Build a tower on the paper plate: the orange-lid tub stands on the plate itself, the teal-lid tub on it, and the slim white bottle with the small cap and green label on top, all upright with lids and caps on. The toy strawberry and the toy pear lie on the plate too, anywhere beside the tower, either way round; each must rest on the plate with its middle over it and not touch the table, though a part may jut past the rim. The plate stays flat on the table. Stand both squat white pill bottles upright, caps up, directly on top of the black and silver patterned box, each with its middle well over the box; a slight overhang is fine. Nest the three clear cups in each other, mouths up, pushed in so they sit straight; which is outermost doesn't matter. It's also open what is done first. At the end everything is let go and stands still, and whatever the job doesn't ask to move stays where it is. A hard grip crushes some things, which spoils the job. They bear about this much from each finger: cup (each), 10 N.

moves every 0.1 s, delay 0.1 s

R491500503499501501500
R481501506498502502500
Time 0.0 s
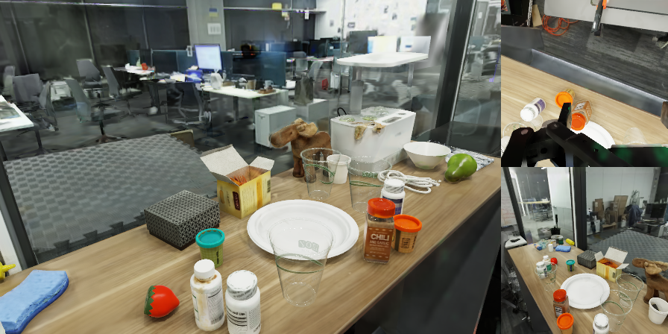C521 R567513335516598514451521415084e654441254

R469508509498503503500
R458515512497504504500
R459517512497504503500
R458522512497504503500
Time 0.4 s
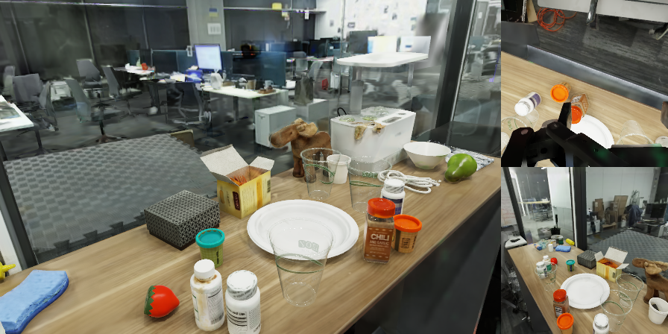C521 R560517337513598513449518416084e649438258

R457524512497504503500
R455527513497504503500
R465519509498504502500
R465520510498504502478
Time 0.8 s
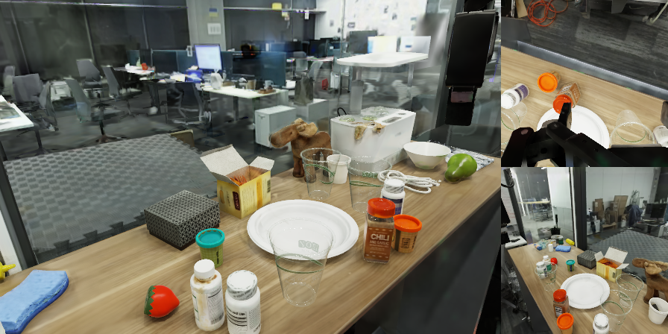C521 R550524340512599510447515416084e640433266

R463522510498504502478
R459526512498504503481
R467520509498504503490
R466522510497504503500
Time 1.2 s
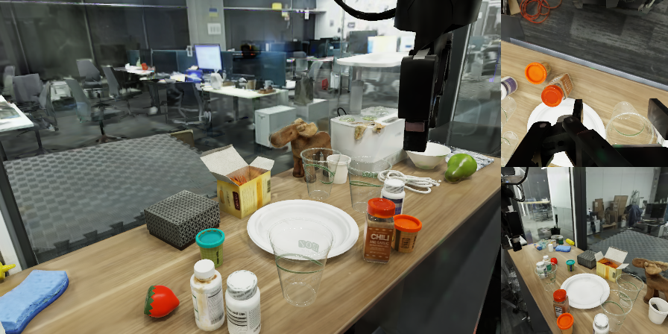C521 R541531342510599509445513417061e632431273

R464524511498504503500
R460527513498504503500
R468521510498504502500
R467523510498504502500
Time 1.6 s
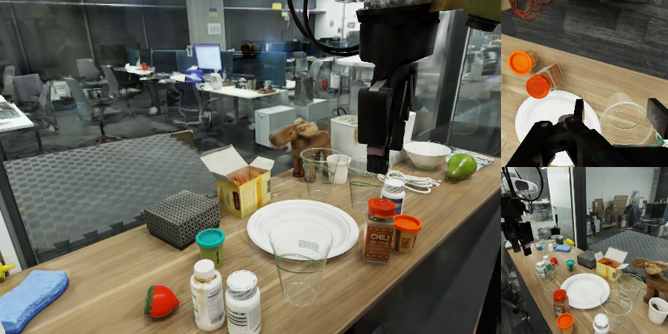C521 R533539344509599507443510418061e623429280

R464525512498504503500
R461527512498504504500
R468522510498504503500
R470521509498504503500
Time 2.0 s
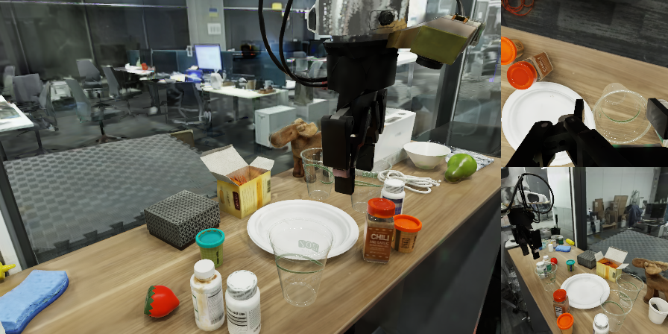C521 R525546346507600505442508419061e615430286

R472517509498504503500
R474515508498504503500
R477511507498504503500
R479509506498504503500
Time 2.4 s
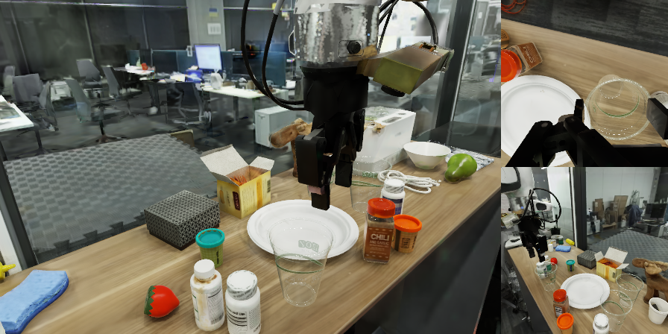C521 R520551348506600503440506420061e609431292

R481507506498504503500
R483506505498504504500
R484506505499503504500
R487505504499503503500
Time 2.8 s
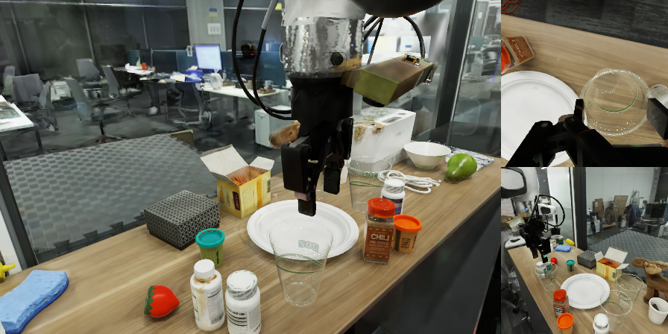C521 R517554349504600501439504421061e606432294

R487504504499503503500
R486504504498504503500
R487502503499503503500
R489501503499503502500
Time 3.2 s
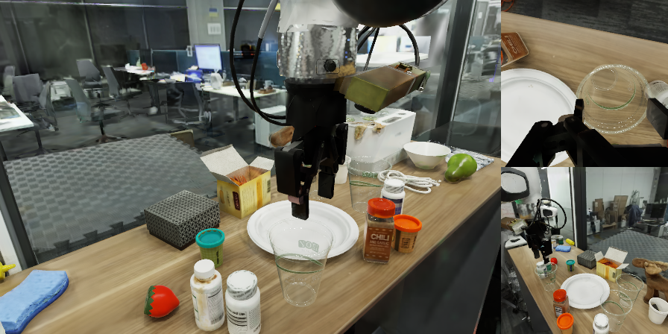C521 R515555349503600500438502422061e604432296

R491500502500502502500
R492499502500502502500
R493499502500502502500
R493499502
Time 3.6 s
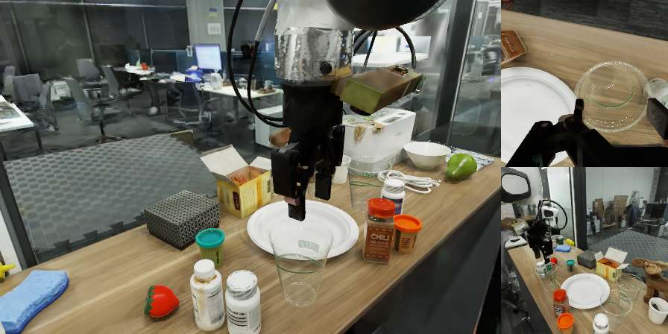C521 R514556350502600500437502422061e603433297

R495499501
R496500501
hold
hold
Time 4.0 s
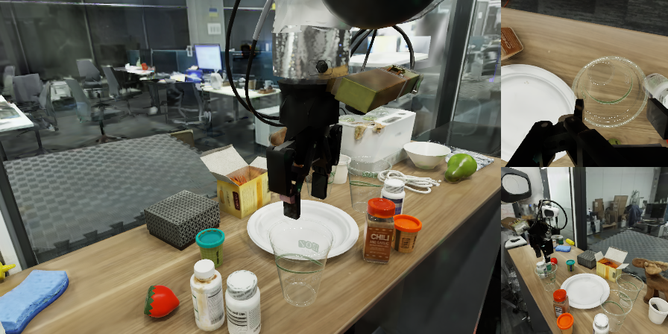C521 R512555350501600500436501423061e603433297

hold
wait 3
R498510501
R495520502
R496530502
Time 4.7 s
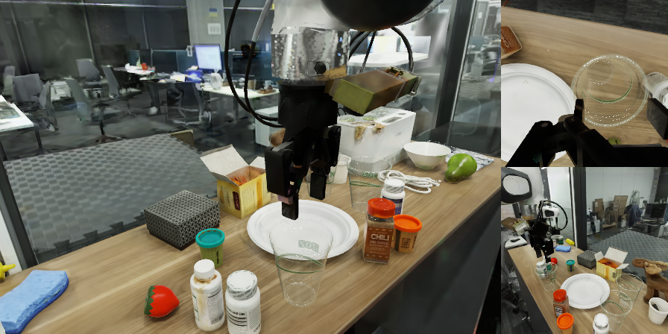C521 R511557350500600500436500423061e601433298

R498534501
R500528501
R502524501
R503518502
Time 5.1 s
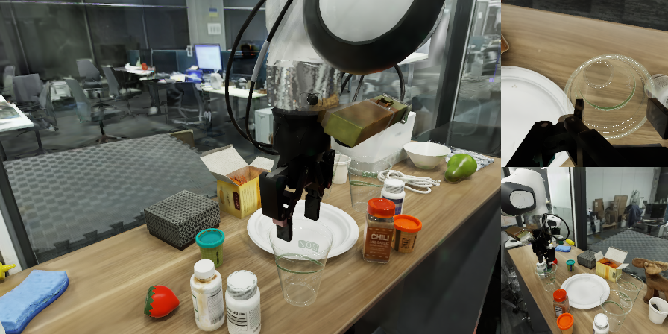C521 R510566350500600498435499424061e597435302

R504515502
R505512502
R506511502
R506510502
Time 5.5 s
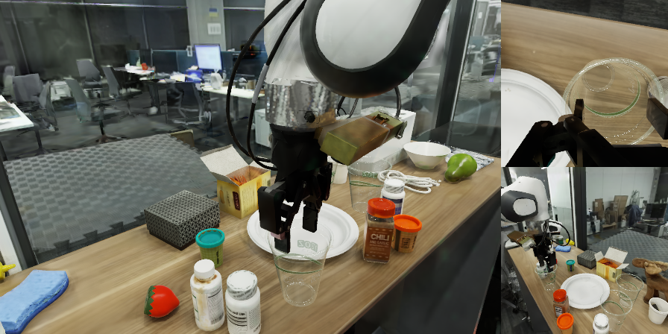C521 R509570350500600498435498424061e595437304

R507509502
R507509502
R508509502
R508508501
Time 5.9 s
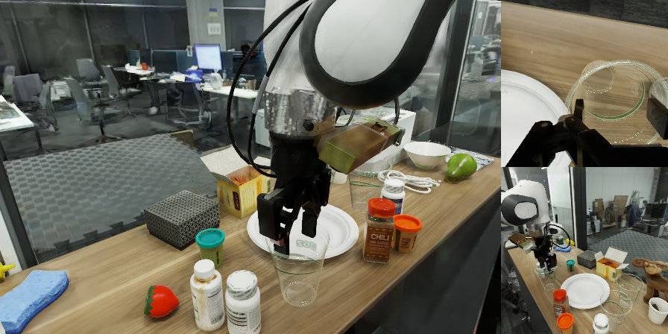C521 R509572350500600498435498424061e594437304

R509507501
R509507501
R509507500
R509507500
R509507500
R509507500
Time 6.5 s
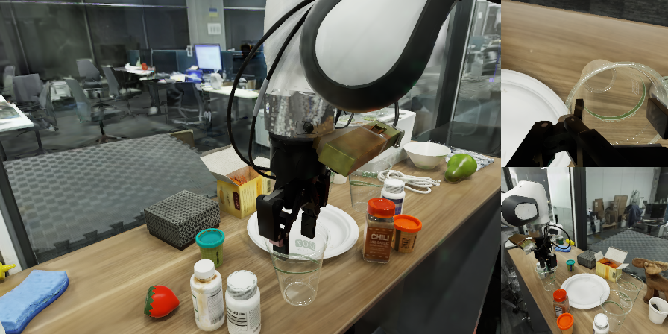C521 R509572350499600499435498424061e594437305

R509506500
R508505500
R508505499
R508505499
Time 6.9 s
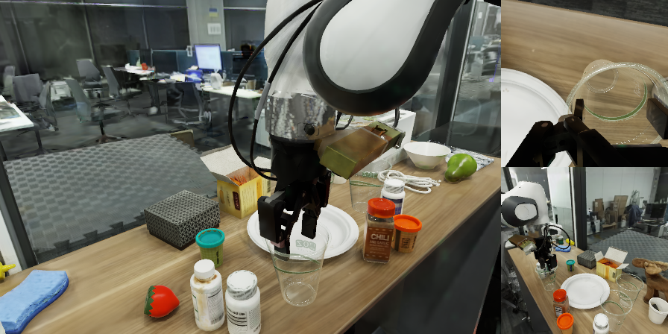C521 R509572351500600500436499423061e595437304

R508505499
R508505499
R508505499
R508505499
R508505499
R508505499
R508505499
R509499499
R509492498
R512475501
R514458505
R519444520
R522436533
R521442541
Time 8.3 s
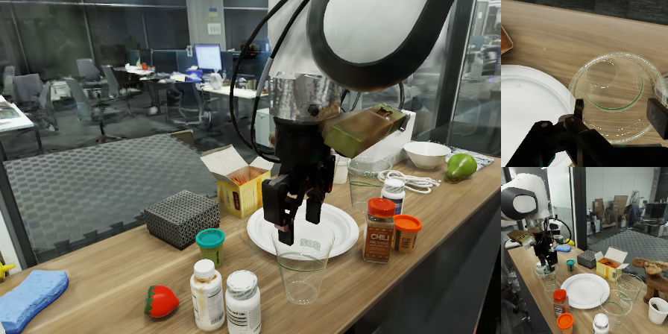C521 R512563355501600501435501424061e598435302

R519452542
R516463539497498500500
R514470537497498500500
R512473538497498500500
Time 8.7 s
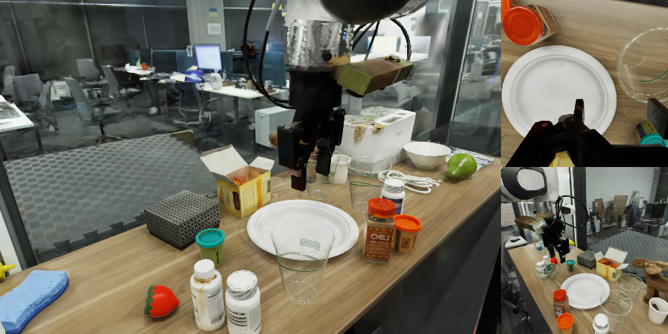C521 R517553368501600503434502425061e603434301

R511475538497497500500
R510478540496497500500
R509481542496497500500
R508483543496497500500
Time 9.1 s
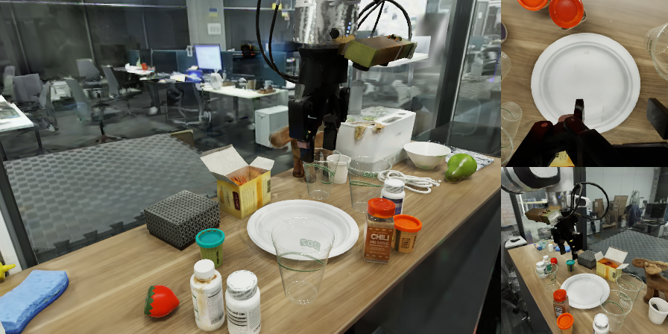C521 R522547381501600503434503425061e603434304

R508485544496497500500
R508486544496497500500
R507486544497497500500
R507487545497498500500
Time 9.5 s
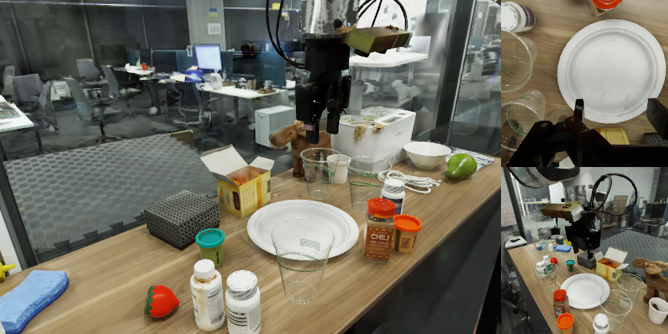C521 R526544394501600503434503425061e602436309

R506487546497498500500
R506488546496497501500
R506489547496497501500
R506490547496497501500
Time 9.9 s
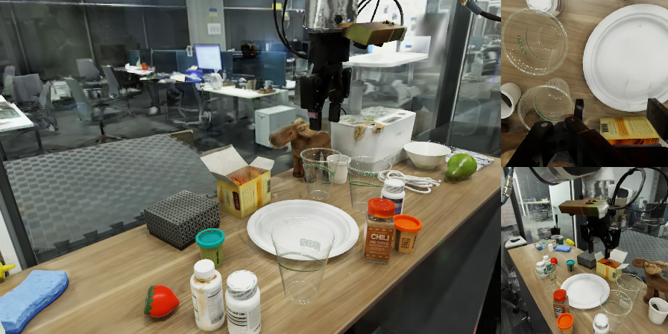C521 R530542408501600503434503425061e600439315

R505491546497497501500
R501492533497497501500
R500493528497497501500
R499493524497497501500
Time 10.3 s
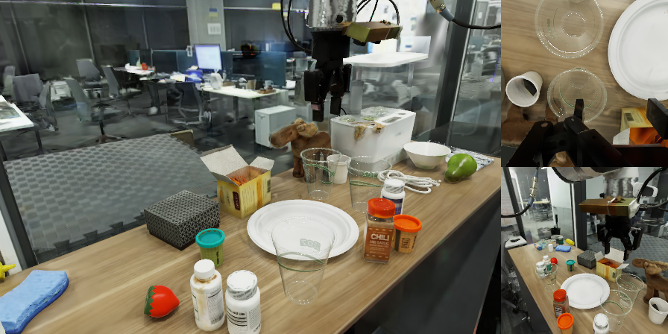C521 R534542422501600502434503425061e597444323

R499492522497497501500
R499492518497497501500
R498493516497497501500
R498493513497497501500
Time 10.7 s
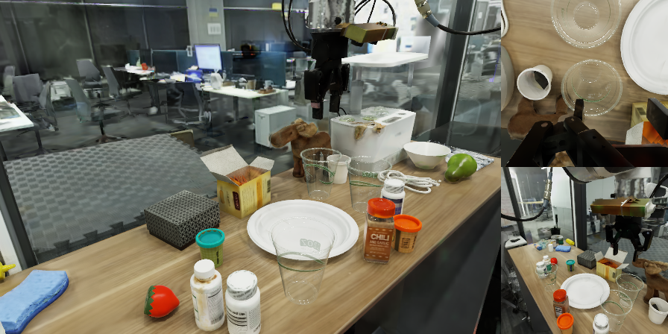C521 R535542428502600502434503425061e596447327

R497493511497497501500
R497492509497497501500
R497492507497497501500
R497492507497497501500
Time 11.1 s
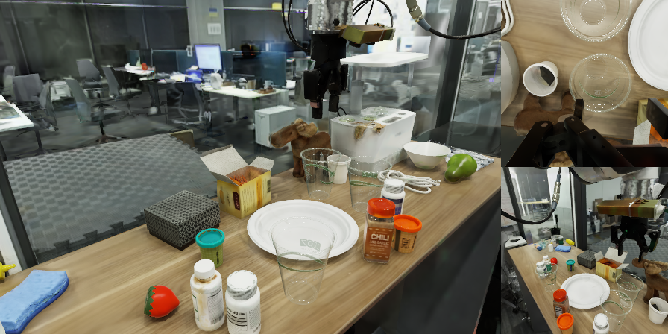C521 R535543432502600502434503425061e595449330

R497493507497497501500
R497493506497497502500
R497492503497497502500
R497492501497497501500
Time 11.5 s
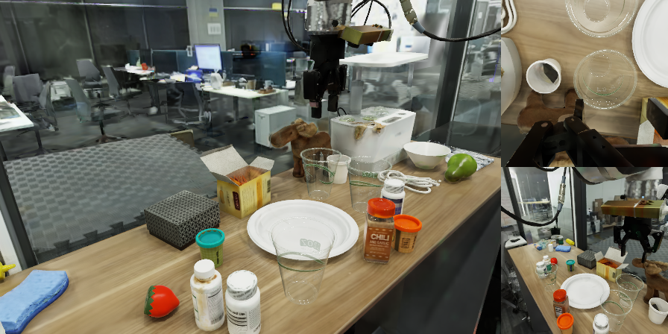C521 R535543434502600502434503425061e594451331

R497491499497497501500
R497490498498497501500
R497490498498497501500
R497492498498497501500
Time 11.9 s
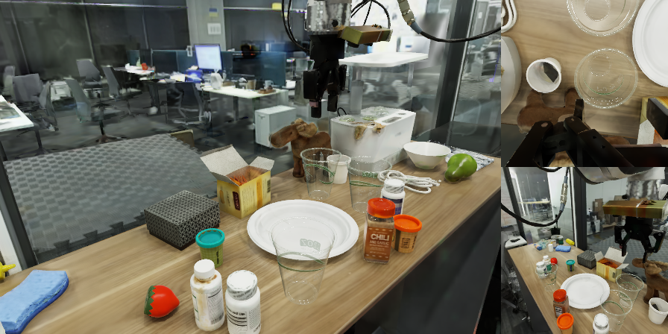C521 R535542434501600501435501424061e594451332

R498494498
R499498499
hold
hold
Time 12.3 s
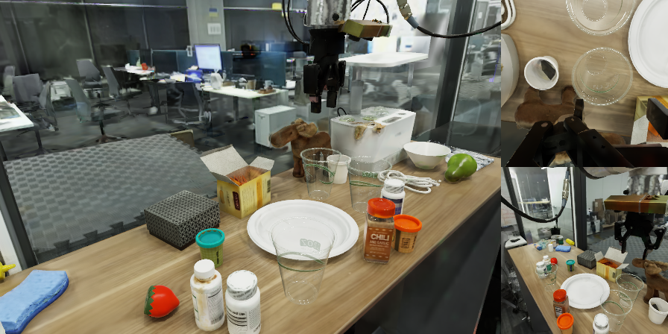C521 R534541434501600499436500423061e594451332

hold
hold
hold
hold
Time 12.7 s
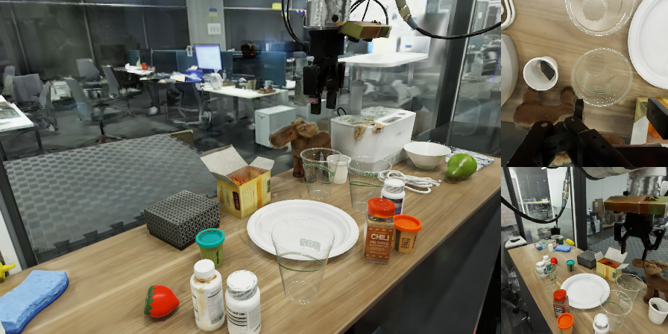C521 R534541434501600499436500423061e594451331

hold
R497497490
R494495480
R490496466
R489497453
R492498450
R493501447501503501500
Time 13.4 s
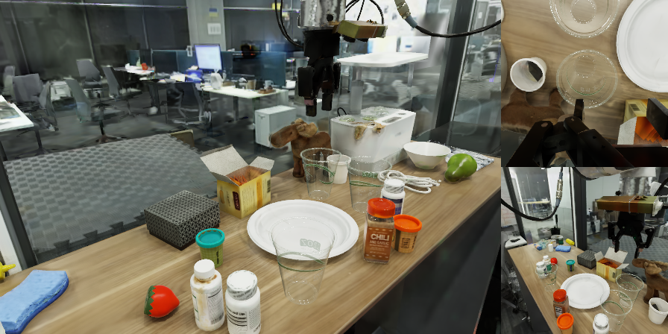C521 R530541427502600498438500422061e593450329

R494504446502503501500
R494506443502503501500
R497505453502502501500
R498505453502502501500
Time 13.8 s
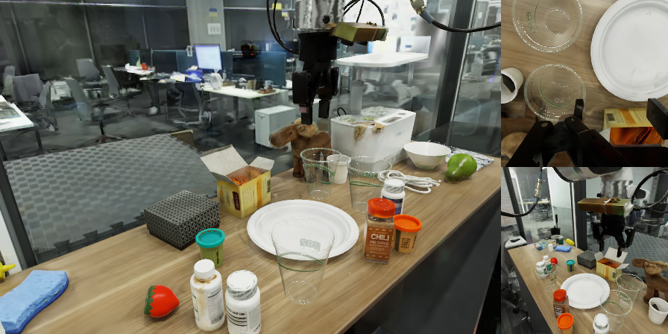C521 R526543413501600497437499422061e595444322

R498506452503502501500
R496508448503502500500
R497506456503502500500
R497507454503502500500
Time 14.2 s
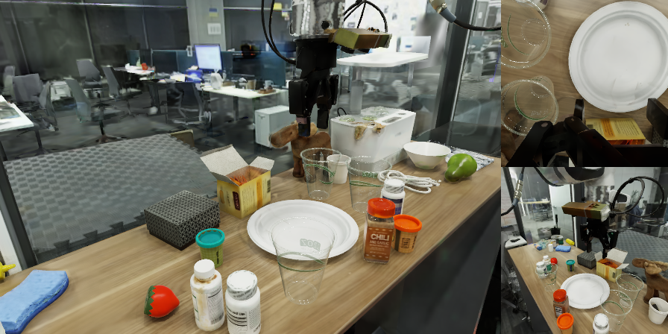C521 R523545401501600497437498422061e596441316

R497507454503502500500
R497509450503502500500
R499507459503501500500
R498507457504501500500
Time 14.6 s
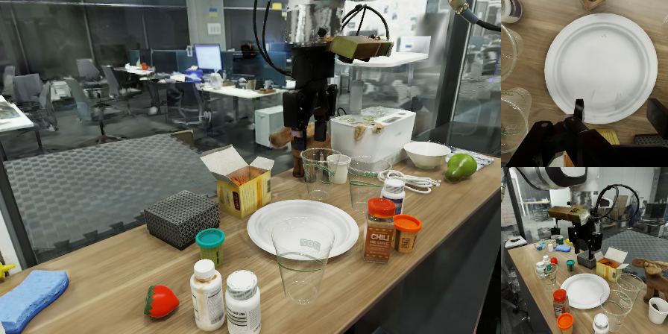C521 R520548390501600496437498423061e597438312

R498507456504501500500
R496509451504502500500
R499507459504502500500
R499507458504501500500
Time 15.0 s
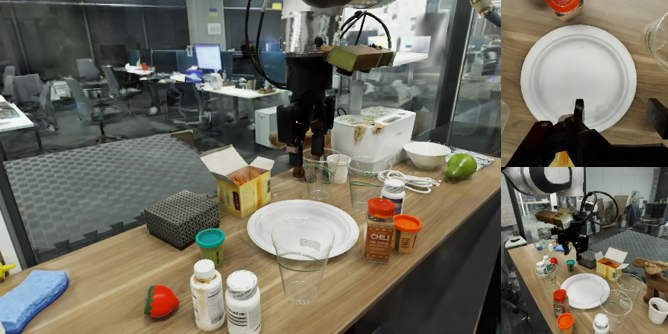C521 R516551378501600496437498423061e598437308

R499507458504501500500
R498508455504501500500
R499507461504501500500
R500506464504501500500
